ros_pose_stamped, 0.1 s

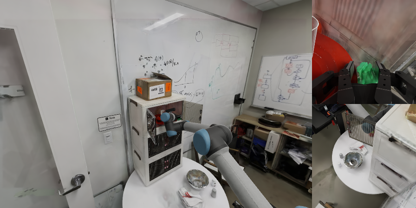R 916 -136 596, 42 -83 -36, -74 -55 39, 41. Camera 33 616 1107, 83 -47 -31, -50 -87 -1
pose: {position: {x: 0.9161, y: -0.1362, z: 0.5964}, orientation: {x: 0.779, y: -0.272, z: 0.408, w: 0.391}}
gripper: {position: 0.0410}

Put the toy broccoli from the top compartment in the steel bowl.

pose: {position: {x: 0.9160, y: -0.1368, z: 0.5962}, orientation: {x: 0.778, y: -0.273, z: 0.409, w: 0.391}}
gripper: {position: 0.0371}
